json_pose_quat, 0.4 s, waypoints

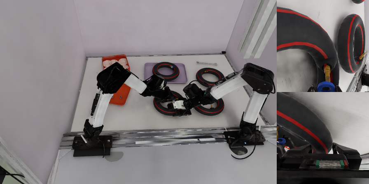R 175 -52 29, 18 64 -75, -92 -16 -35, 43. L 252 -56 60, 15 -80 -58, -18 -60 78, 19. Camera -560 187 939, 71 -3 -71, -4 -100 0
{"right": {"position": [0.175, -0.052, 0.029], "rotation": [0.333, -0.750, 0.556, 0.130], "gripper": 0.043}, "left": {"position": [0.252, -0.056, 0.060], "rotation": [0.443, 0.889, -0.048, 0.106], "gripper": 0.019}}

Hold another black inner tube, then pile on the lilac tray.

{"right": {"position": [0.174, -0.054, 0.026], "rotation": [0.326, -0.751, 0.559, 0.129], "gripper": 0.034}, "left": {"position": [0.254, -0.057, 0.062], "rotation": [0.445, 0.888, -0.048, 0.107], "gripper": 0.015}}
